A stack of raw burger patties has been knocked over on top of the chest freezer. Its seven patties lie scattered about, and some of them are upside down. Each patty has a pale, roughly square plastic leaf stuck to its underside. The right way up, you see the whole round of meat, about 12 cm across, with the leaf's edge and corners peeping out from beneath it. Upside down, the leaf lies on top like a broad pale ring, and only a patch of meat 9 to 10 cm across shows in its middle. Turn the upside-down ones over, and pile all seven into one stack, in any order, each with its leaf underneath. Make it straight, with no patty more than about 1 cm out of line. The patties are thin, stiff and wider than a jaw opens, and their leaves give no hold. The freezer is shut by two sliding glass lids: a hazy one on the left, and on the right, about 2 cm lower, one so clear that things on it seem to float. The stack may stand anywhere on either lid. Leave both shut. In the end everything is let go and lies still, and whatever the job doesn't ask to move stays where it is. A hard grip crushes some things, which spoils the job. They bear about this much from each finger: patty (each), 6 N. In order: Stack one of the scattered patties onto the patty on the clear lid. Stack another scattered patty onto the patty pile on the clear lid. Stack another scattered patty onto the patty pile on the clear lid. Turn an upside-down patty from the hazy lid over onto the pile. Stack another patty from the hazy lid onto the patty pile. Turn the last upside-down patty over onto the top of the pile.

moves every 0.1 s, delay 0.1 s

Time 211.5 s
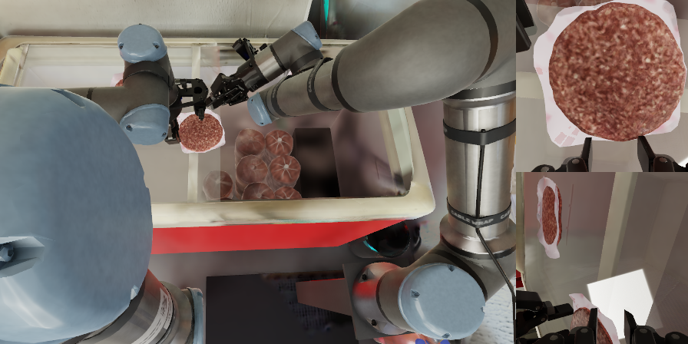C569 R475685369422555470551584519026 L455686348500600500517500401045

R516500483
R516499482500497500500
R516499481
R515499481
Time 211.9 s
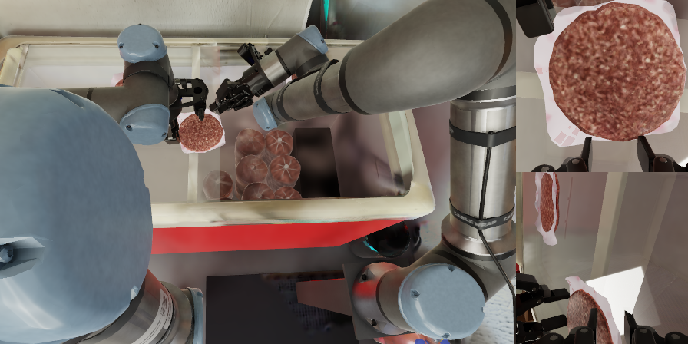C569 R479685365422555469551584520026 L455686347500600500517500401045

R512499485
R509500484500498500500
R506500482
R504500480501497501500
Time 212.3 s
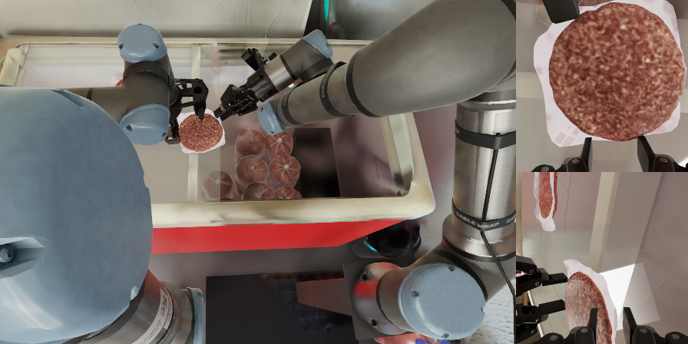C569 R482685361423555467551584521026 L455686347500600500517500401045

R503499481
R497499482
R492498484
R491498488
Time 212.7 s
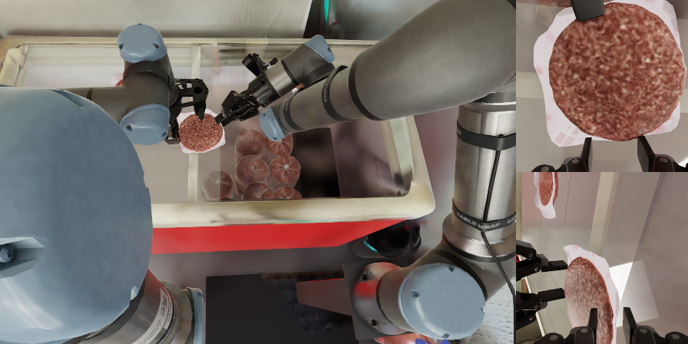C569 R482686356423555466550584522026 L455686347500600500517500401045

R486488489497500507500
R482477489494500513500
R480473489492500516500
R478474489492500516500
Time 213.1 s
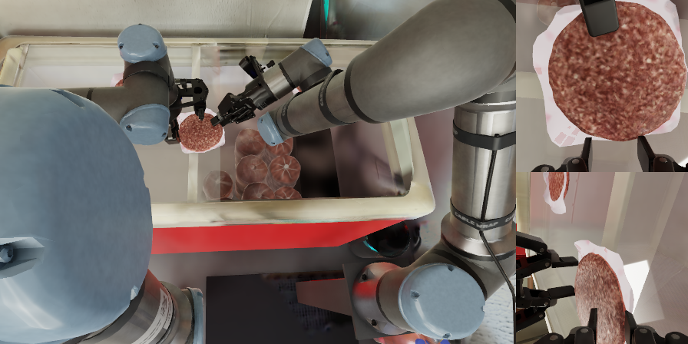C569 R479682354420549465544587520026 L455686347500600500517500401045

R482480491494499512500
R487487493497499507500
R491493495498499504500
R494497497
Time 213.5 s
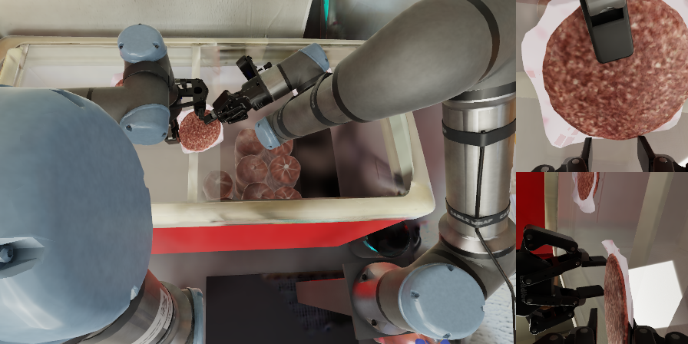C569 R475678352416539462536592516026 L455686347500600500517500401045

R495499498
R495500498
R495500498
R495500498
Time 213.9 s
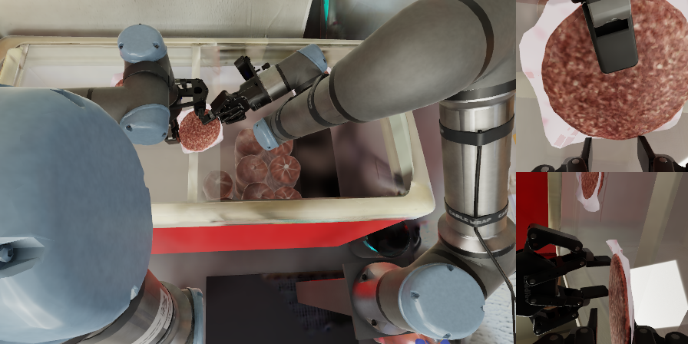C569 R473678351416539462535592516026 L455686347500600500517500401045

R496500498
R496500499501500499500
R496500499
R497500500
